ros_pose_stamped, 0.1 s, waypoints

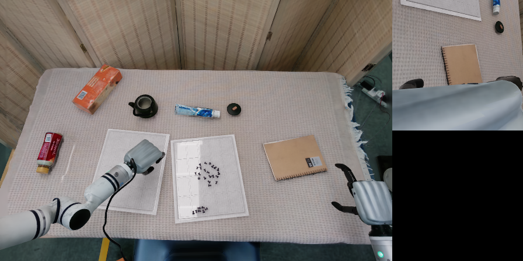R 332 -424 196, 49 42 -77, 85 -5 52, 103, tips -18 69 145, -20 159 147, -29 79 93, -42 84 75, -56 85 63. L 437 135 92, -14 -24 -96, 79 -62 4, 16, tips 6 98 114, 25 117 142, 24 81 82, 39 86 72, 57 83 68. Camera 208 -20 875, 42 1 -91, -2 -100 -2
right_pose: {position: {x: 0.3321, y: -0.4244, z: 0.1961}, orientation: {x: 0.639, y: 0.690, z: 0.339, w: 0.038}}
right_gripper: {position: 0.1030}
right_thumb: {thumb_x: -0.0175, thumb_y: 0.0687, thumb_z: 0.1445}
right_index: {index_x: -0.0196, index_y: 0.1593, index_z: 0.1466}
right_middle: {middle_x: -0.0290, middle_y: 0.0792, middle_z: 0.0932}
right_ring: {ring_x: -0.0419, ring_y: 0.0841, ring_z: 0.0753}
right_little: {little_x: -0.0564, little_y: 0.0853, little_z: 0.0632}
left_pose: {position: {x: 0.4371, y: 0.1348, z: 0.0921}, orientation: {x: 0.892, y: 0.430, z: -0.117, w: 0.077}}
left_gripper: {position: 0.0164}
left_thumb: {thumb_x: 0.0056, thumb_y: 0.0984, thumb_z: 0.1138}
left_index: {index_x: 0.0249, index_y: 0.1173, index_z: 0.1421}
left_middle: {middle_x: 0.0235, middle_y: 0.0806, middle_z: 0.0821}
left_ring: {ring_x: 0.0391, ring_y: 0.0859, ring_z: 0.0724}
left_little: {little_x: 0.0573, little_y: 0.0830, little_z: 0.0679}

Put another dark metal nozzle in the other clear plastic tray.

right_thumb: {thumb_x: -0.0174, thumb_y: 0.0688, thumb_z: 0.1445}
right_middle: {middle_x: -0.0289, middle_y: 0.0792, middle_z: 0.0930}
left_pose: {position: {x: 0.4419, y: 0.1703, z: 0.0745}, orientation: {x: 0.899, y: 0.422, z: -0.101, w: 0.063}}
left_gripper: {position: 0.0233}
left_thumb: {thumb_x: 0.0055, thumb_y: 0.0986, thumb_z: 0.1132}
left_index: {index_x: 0.0248, index_y: 0.1165, index_z: 0.1418}
left_ring: {ring_x: 0.0391, ring_y: 0.0859, ring_z: 0.0723}
left_little: {little_x: 0.0572, little_y: 0.0830, little_z: 0.0678}
